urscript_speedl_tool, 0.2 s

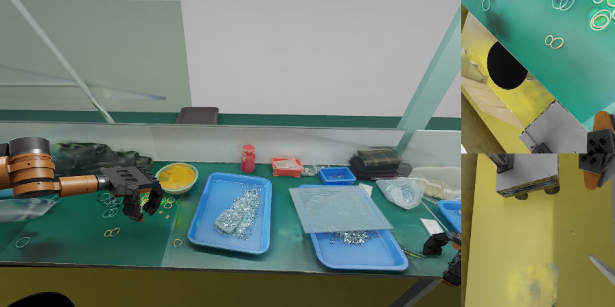R 687 713 337, -27 92 -28, -65 -39 -65, 105, tips -94 -62 159, -143 -170 148, -121 -192 140, -38 -90 41, -19 -109 33. L -296 618 487, -4 92 -40, 8 40 91, 48, tips -96 74 149, -102 123 152, -77 141 150, -38 91 41, -19 109 34. Base. Camera 1553, 0 59 81, 100 0 0

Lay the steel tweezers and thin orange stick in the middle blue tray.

speedl(in_tool([-0.018, 0.004, -0.078, 0.01, 0.04, -0.11]), a=5) # right
rq_move(79) # right
set_thumb([0.000, 0.000, 0.000]) # right
set_index([0.000, 0.000, 0.000]) # right
set_middle([0.000, 0.000, 0.000]) # right
set_ring([0.000, 0.000, 0.000]) # right
set_little([0.000, 0.000, 0.000]) # right
speedl(in_tool([0.000, 0.000, 0.000, 0.00, 0.00, 0.00]), a=5) # left
rq_move(175) # left
set_thumb([0.000, 0.000, 0.000]) # left
set_index([0.000, 0.000, 0.000]) # left
set_middle([0.000, 0.000, 0.000]) # left
set_ring([0.000, 0.000, 0.000]) # left
set_little([0.000, 0.000, 0.000]) # left
set_base([0.000, 0.000, -0.01])
